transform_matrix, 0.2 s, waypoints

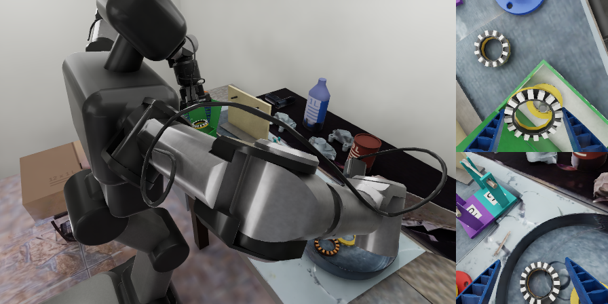R 389 -365 94, 42 62 -66, 68 -70 -22, 75. L 277 169 102, 4 -32 -95, -92 36 -16, 63. Camera -111 -650 659, 42 67 -62, 84 -54 0
right matrix: 0.603 0.677 0.422 0.389 0.356 -0.701 0.618 -0.365 0.714 -0.222 -0.664 0.094; gripper: 0.075
left matrix: -0.386 -0.922 0.038 0.277 -0.879 0.356 -0.317 0.169 0.279 -0.155 -0.948 0.102; gripper: 0.063

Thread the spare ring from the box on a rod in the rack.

right matrix: 0.627 0.701 0.339 0.384 0.312 -0.625 0.716 -0.311 0.714 -0.343 -0.610 0.113; gripper: 0.076
left matrix: -0.361 -0.925 0.119 0.280 -0.826 0.258 -0.501 0.168 0.433 -0.279 -0.857 0.119; gripper: 0.053
